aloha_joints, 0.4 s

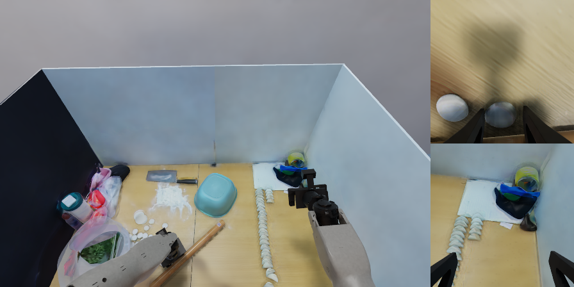R joints 6 -8 1 98 1 -41 0, 594 -277 290, 78 -7 -62, 3 -99 14, 89. L joints 21 37 -67 -68 119 11 -49, 431 245 14, 7 5 -100, 58 -82 0, 36. Torso joints -37. Base. Camera 157 61 1020, 68 0 -73, 0 -100 0
[0.374, 0.639, -1.177, -1.185, 2.082, 0.191, -0.852, 0.40, 0.104, -0.141, 0.012, 1.710, 0.009, -0.710, -0.001, 0.99, -0.037, 0.000, 0.000, 0.000]

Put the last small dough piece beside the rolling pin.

[0.374, 0.657, -1.172, -1.228, 2.090, 0.191, -0.878, 0.41, 0.104, -0.141, 0.012, 1.710, 0.009, -0.710, -0.001, 0.99, -0.037, 0.000, 0.000, 0.000]
